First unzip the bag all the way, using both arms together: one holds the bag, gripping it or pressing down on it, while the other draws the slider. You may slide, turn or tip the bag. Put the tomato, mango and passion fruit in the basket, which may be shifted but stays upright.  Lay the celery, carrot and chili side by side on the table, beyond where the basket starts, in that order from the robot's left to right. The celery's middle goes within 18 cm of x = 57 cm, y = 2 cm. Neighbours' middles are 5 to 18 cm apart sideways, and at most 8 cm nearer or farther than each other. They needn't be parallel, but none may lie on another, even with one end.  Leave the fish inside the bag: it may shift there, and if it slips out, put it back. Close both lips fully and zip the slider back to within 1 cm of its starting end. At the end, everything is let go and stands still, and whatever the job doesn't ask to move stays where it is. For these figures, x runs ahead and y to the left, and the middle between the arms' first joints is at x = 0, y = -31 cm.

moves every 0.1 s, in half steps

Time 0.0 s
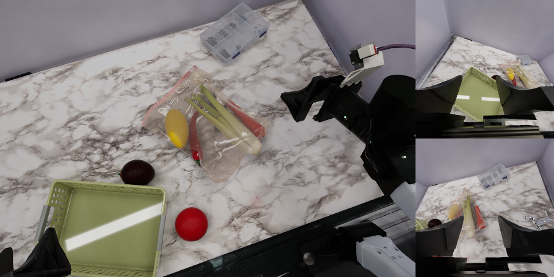C571 R552631326455531583588532536089 L422620247464510593589473537089

R492506493494498494460 L520510496487506502466
R481510487487496487460 L540520492471512505466
R474514483483496482460 L559526488458516507476
R472506484484496478460 L554518482454512510500
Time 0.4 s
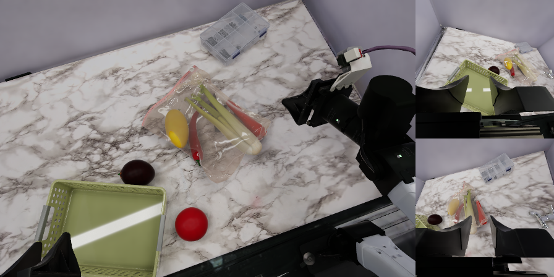C571 R548635323454540579588531536038 L432625247477523594594480528055

R479496487487498477460 L541516478454504512500
R483496488487498477470 L532522475454498512500
R483498488485498476490 L532524475454498512500
R481502487483498475500 L534524473456500513500
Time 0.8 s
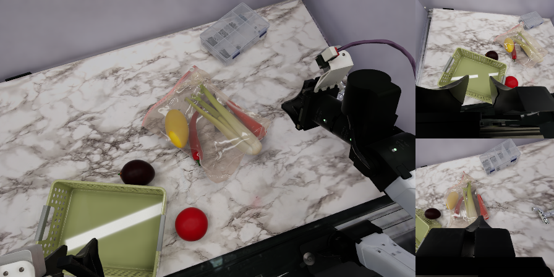C571 R544636320455550574589526536000 L441629246483543589597491523055

R482502485484498473500 L536522474456500511500
R482502485485498474500 L538520475456502511500
R484502484485498474500 L542520476457504509500
R484502484485498476500 L546518477457506509500
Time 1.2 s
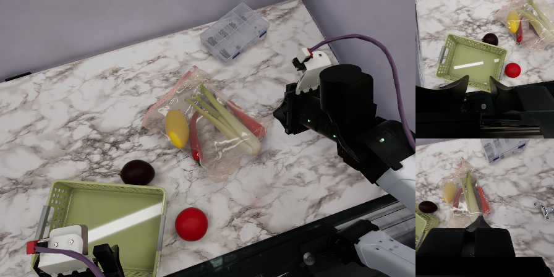C571 R539639316460563566591519537000 L450635243484565575598504517055

R484502486485498476500 L550520477458510507500
R482502485485498476500 L556518477456512504500
R482502485485498476500 L559520475454514504500
R482500484482500477500 L563520475453516503500
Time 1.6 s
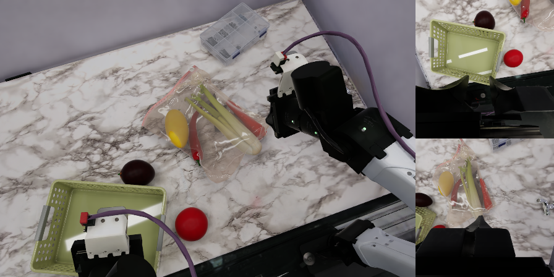C571 R535642313465574558591512540000 L459640241484580558599513508055

R482500484482500477500 L563520475453516503500
R482500484482502477500 L566518473453516503500
R481504481482500477500 L561524476455516502500
R485504482484502480500 L554528478460514501500
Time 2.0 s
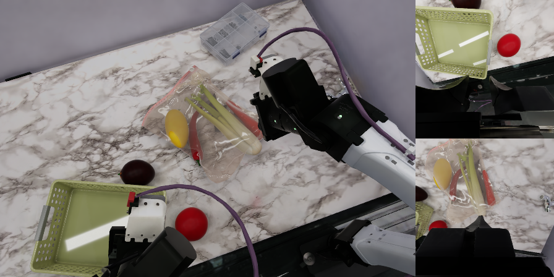C571 R530645310472582549590506542000 L469646240485591539599517497055

R492498487488504485500 L534520480470510501500
R497494491491504489500 L521516488481508500500
R498490493495504490500 L513512494490508499500
R497488497496504492500 L508512501494508500500
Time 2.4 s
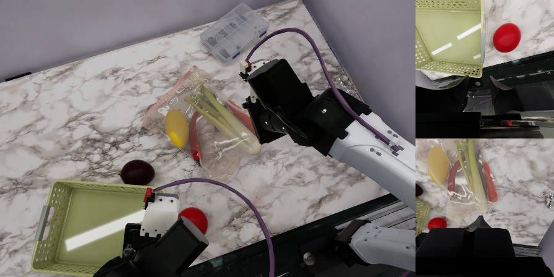C571 R529646308477587544590502543000 L472650238486595529598516494055

R494488498496504492500 L506516502494506500500
R496488501497504495500 L501520503493506502500
R497488501497504495500 L498522499493506502500
R497488501 L496522499495504503500
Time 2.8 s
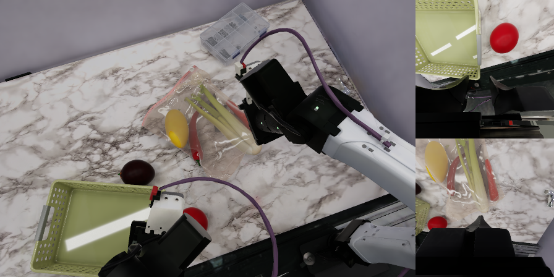C571 R528647307479589541590501543000 L474653239488595528598515491055

R497486501499502496500 L496522501495504503500
R495486503 L496520501495504503500
R497484503 L496514501495504503500
R498484506 L494508498
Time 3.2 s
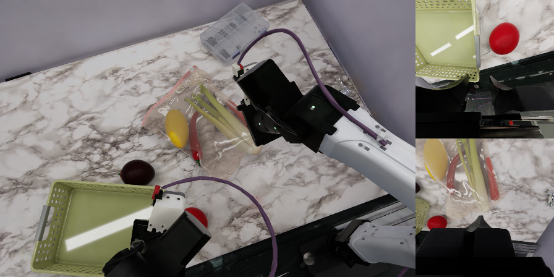C571 R527647307480589540590501543000 L474655239488595527598515490055

R500484506 L494504498
R500484506 L493502496
R500484506 L491502495
R498486506 L491502495
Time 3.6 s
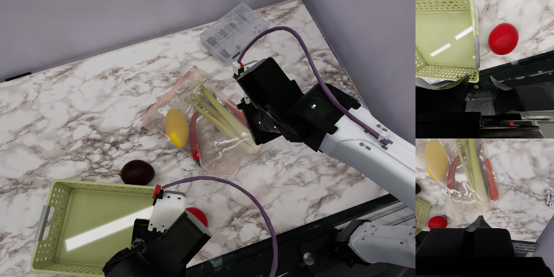C571 R527646307480589541590500543000 L474655240489596527598514490055

R499492502 L491502495
L493502496
L494502494
L494502494
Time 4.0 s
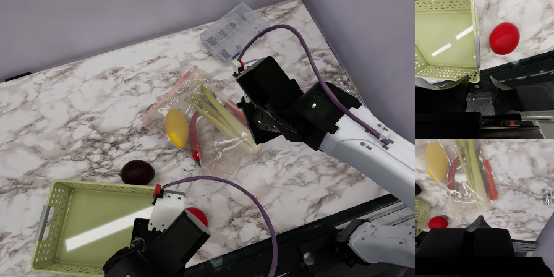C571 R527645307481589542591500542000 L473655239488596527598515489055

L495500496
hold
hold
hold
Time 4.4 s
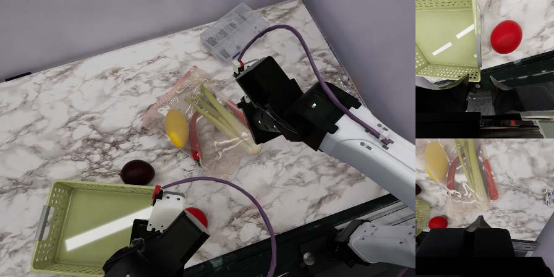C571 R528645307481589542591500542000 L473656239487596526598516489055

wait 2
L502522507
L501540511
L501552515
L506544519
L511534525506500496500
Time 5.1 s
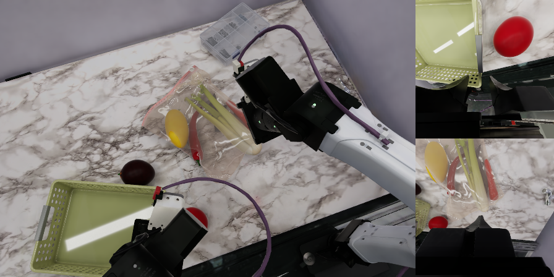C571 R528645307481589542591500542000 L471662239485596523598518489055

L511526523508500494500
L508526520508500496500
L507524517506500496500
L506522519505500497500
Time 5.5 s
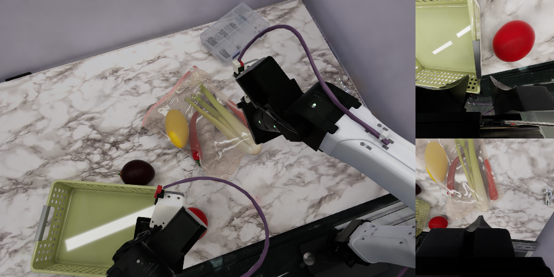C571 R528645307481589542591500542000 L471666240486596524598517489055

L506520519505500497500
L507520517505500497500
L506516515505500497500
L504510512505500497500
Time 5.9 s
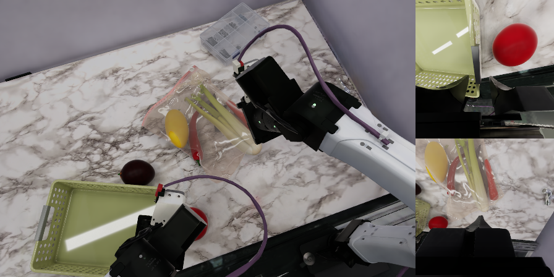C571 R528645307481589542591500542000 L471669241486596524598517490055

L504506512
L505504510
L505504510
L506504508
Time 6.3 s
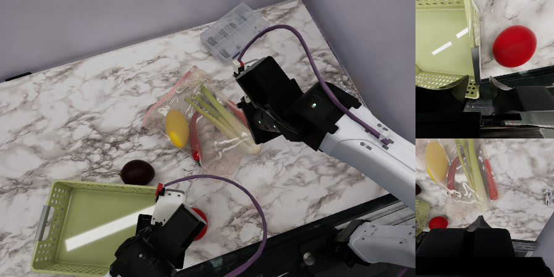C571 R528645307481589542591500542000 L471669242486596525598517490055

L504504508
L504502506
L503500505
hold
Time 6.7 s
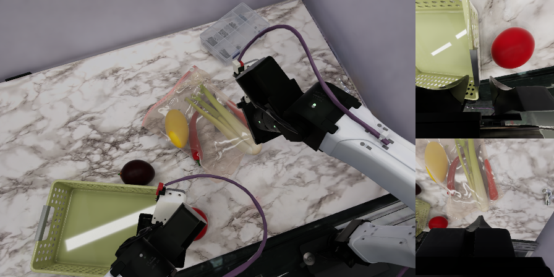C571 R527645307481589542591500542000 L472669242487596525598516490055

hold
hold
L499500502500500500460
L499500502500500500460
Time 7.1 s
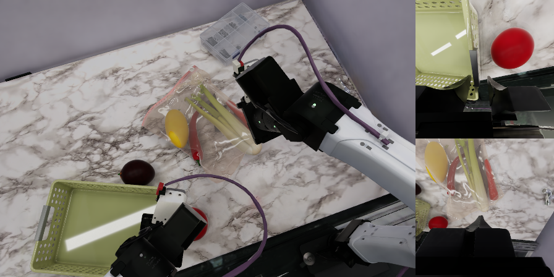C571 R527645307481589542591500542000 L472669243487596526598516490030

L499498502500500500460
L500498500500500500483
L500498500500500500489
L501498498500500500491
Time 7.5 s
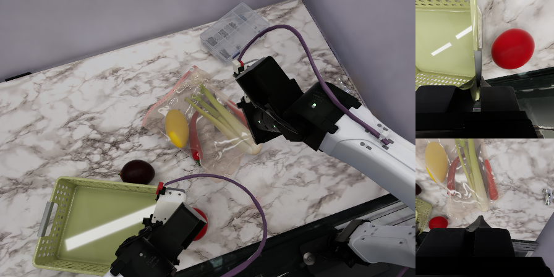C571 R527645307481589542591500542000 L472669243487596526598516490009

L501498498500500500491
L501498498500500500491
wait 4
L482494496500490500491
L464490494500480500491
R489502484 L446488491500470500491
R476504465 L433488486500464500491
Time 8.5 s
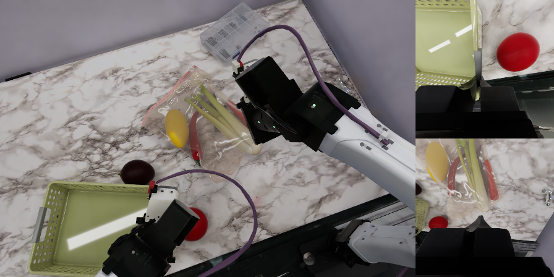C571 R526645306480589542590500543000 L468669243485596525599516498009

R466506449 L430490481500464500491
R468508443 L432494482499464502491
R477510444499508497500 L432496482499466502491
R484512446499512496500 L434498482501466503491
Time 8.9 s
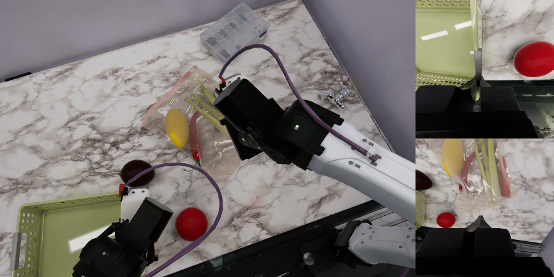C571 R518645298477588541589502547000 L459668242482596522598515515009

R490514448500512494500 L436498483501470503491
R497514453498512493500 L444498484501474503491
R505516460499512491500 L452498486501478503491
R515516473497512491500 L466498489499486504491
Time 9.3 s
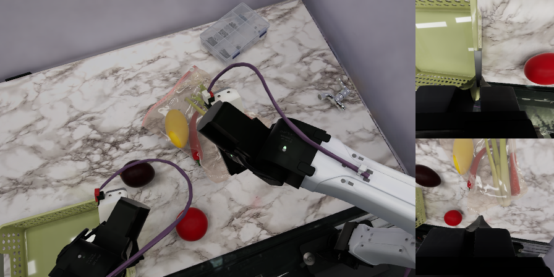C571 R513645292476588541589503546000 L452668240479596519595515527009

R518518478497510489500 L470500488499488504491
R519518481497510489500 L474500489499490504491
R517518480499508489500 L472500489499490502491
R516518478499506489500 L472500489501490503491
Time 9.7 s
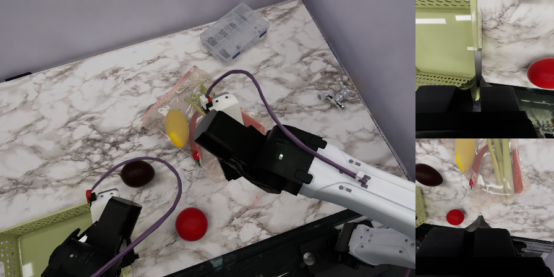C571 R511645289476588542589503545000 L449669240478596518593515533009

R515518480497506489500 L474500489501490503491
R517520480497508489500 L476502490501492503491
R518520483497508489500 L479502493501492503491
R520520490498508487500 L484502492501494503491
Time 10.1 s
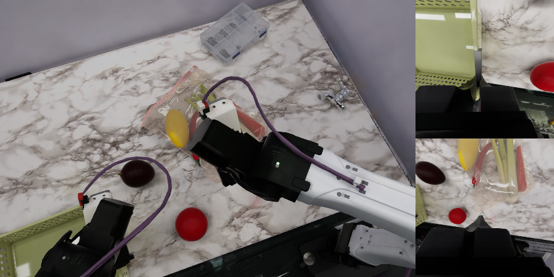C571 R509645286476588542590504544000 L446669239477596517592515537009

R523518495500506487500 L489500496
R526518498500506487500 L491498497
R526516498499506489500 L491498497
R524516497499506489500 L491498497
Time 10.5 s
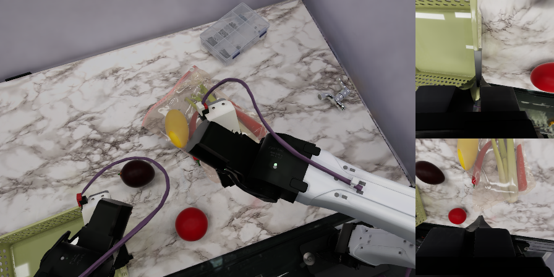C571 R509646286477588542590503544000 L446669239477596517592515537009

R524516497499506489500 L492498497
R522516497499504489500 L494498498
R518514496499502491500 L496500499
R513510498498502493500 L496500499
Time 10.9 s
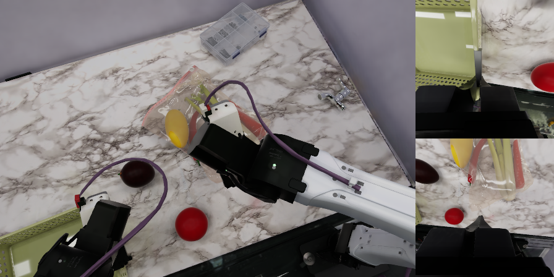C571 R512647286481589542591500542000 L445669238477596517591515538009

R507504498 L496500501
L496500501
L496500501
hold
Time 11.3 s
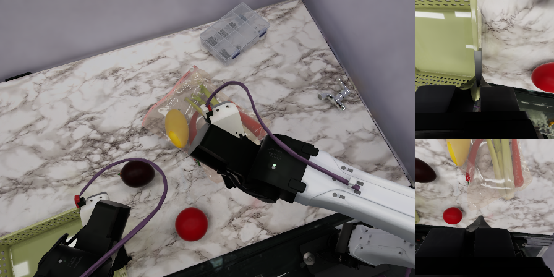C571 R513647285482589542591499541000 L445669238477596517591515538009

hold
hold
hold
hold
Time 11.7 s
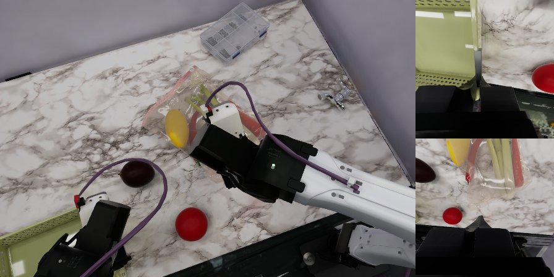C571 R513648285483589542591498541000 L445669238476596517591516538009

hold
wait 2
L502500501500502500528
L502500501500502500528
L502500501498502499525
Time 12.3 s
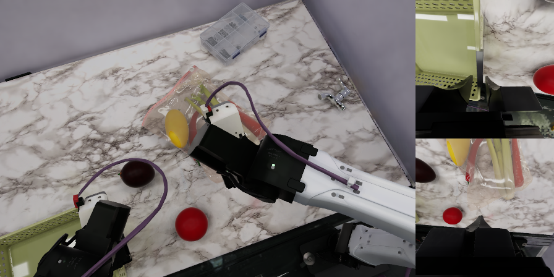C571 R513648285483589542591498541000 L444669239474595518591518538035

L507500498
L509502499
L509502499
L509502499
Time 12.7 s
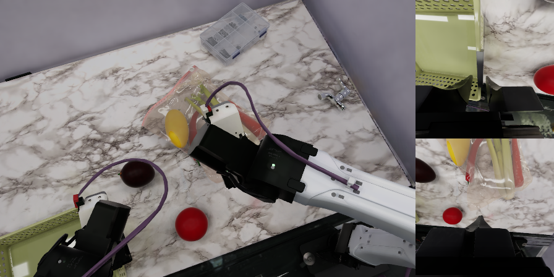C571 R513648285483589542591498541000 L444669239474595518591518537036

R479508480 L515478494
R461520460 L520456492
R446530442 L522434490
R446546448 L526416492
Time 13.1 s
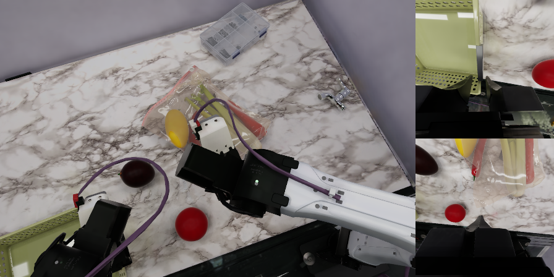C571 R508652278483590540589497545000 L445664238475595516592518536036

R451556463504506506500 L527412484
R461556479506508506500 L521420480
R476572490504508506500 L503438505504506495500
R482582496504508506500 L483452532506518494500
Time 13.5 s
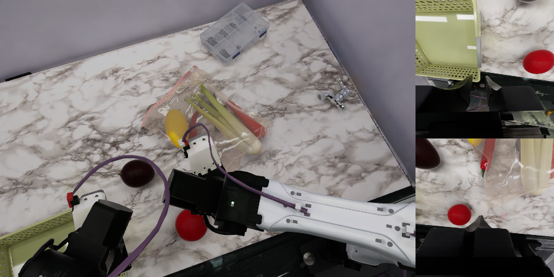C571 R503659273483590540590497544000 L448654237476595518592516535036

R487572502504506506500 L477466543509522492500
R492562510504504506500 L474464561513532492500
R494552517506502508500 L476464578518540489500
R498538518506502508500 L482466574518536489500
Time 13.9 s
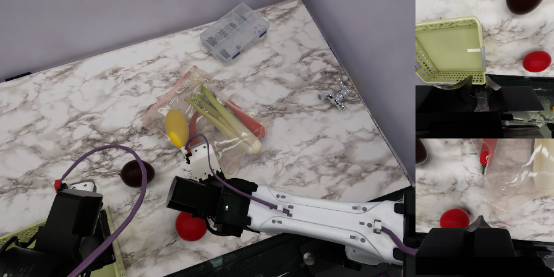C571 R503670272483590540590498543000 L443650242481596522595513527036

R510530522504502506500 L481466584520542490500
R515522530505502504500 L481466589520546490500
R518516529 L484470581518540489500
R534510530 L482466591523542489500
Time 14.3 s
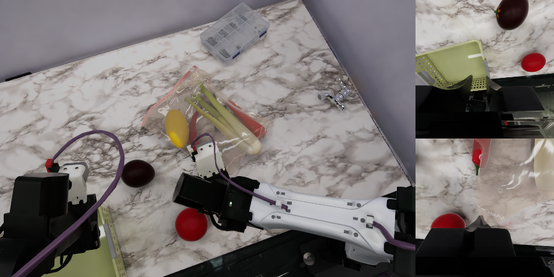C571 R505675275484590541591498541000 L437646252490595530599507511036

R545502530 L483466596523548487500
R542498525 L489468583522540490500
R552490528 L501474591525542489500
R554488526502496507500 L515480594525548487500
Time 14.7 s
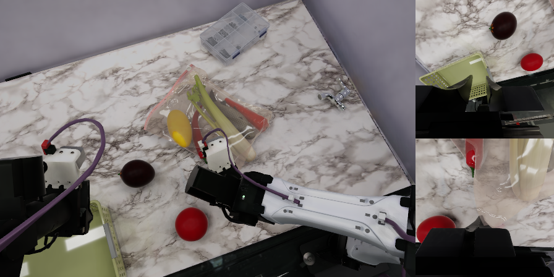C571 R511676278485590542592497540000 L433644260498594535600503497036

R567492533501494504500 L532488607528552486500
R574492537501496504500 L542496615530552485500
R550494527501494503500 L541494592527540488500
R546496526501492503500 L548494592528540486500
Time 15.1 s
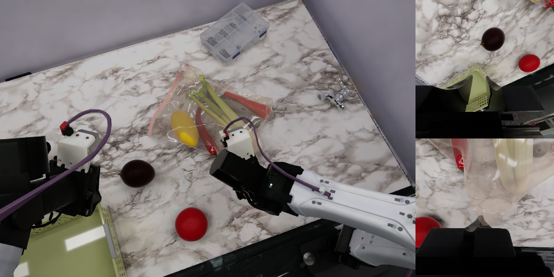C571 R522676283485589542592498539000 L436647272512591539597498475036

R547496528501490503500 L556492599530544485500
R542498527501492504500 L553488589528538486500
R546496532501492504500 L558494593528540486500
R543494535501490504500 L561492596530542485500
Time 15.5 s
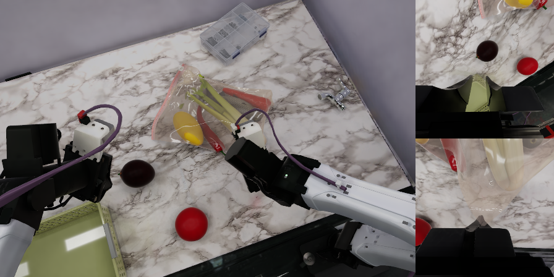C571 R529676288485590542592498539000 L441650281523588541591495460036

R534496530501490504500 L553488587528536486500
R539496536501486504500 L558492591528540486500
R538498538503480505500 L561492594528544484500
R532498532503482505500 L556486584528538486500
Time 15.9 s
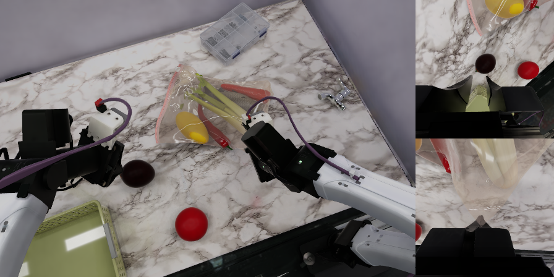C571 R536676294484590540592498540000 L447652290533584542584494445036

R534496539503476505500 L561492588528542484500
R528494543504468506500 L563492588528544484500
R523494539504470506500 L558486580527538484500
R518492542504470506500 L563492584527542484500
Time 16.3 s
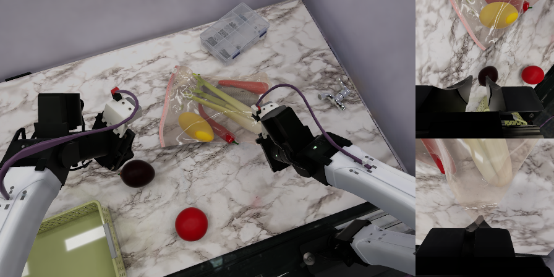C571 R542676299481590539588498547000 L452655300543580541574495433036

R510492539504468506500 L565494583527544484500
R506492534504472506500 L559488576527538484500
R499472527506478506500 L549486554521528486500
R491452520508480509500 L537480529516518489500
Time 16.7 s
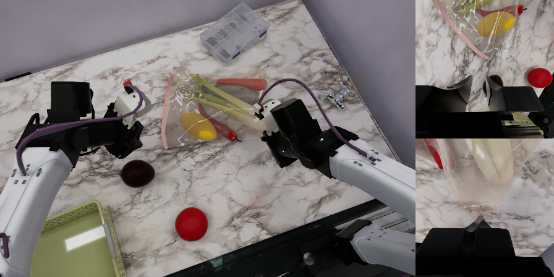C571 R545676302479591536584498555000 L456658307552576539564496423036

R481422513511478512500 L530472523514514490500
R480402504512476515500 L528472524514512490500
R482414498510480514500 L527474521513510492500
R477410501513474517500 L525478519511508491500
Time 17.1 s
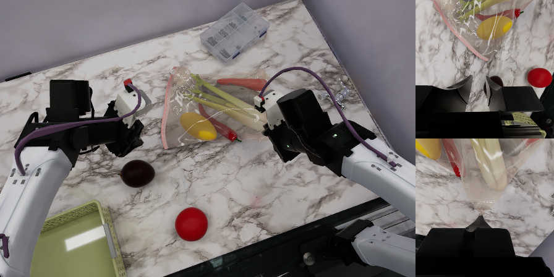C571 R543666304472588539580499560000 L457656308554574540562497422036

R472414503513468517500 L522482516509508492500
R473422506511468516500 L516486514506506494500
R466420527518464521500 L508494509
R464426539520464523500
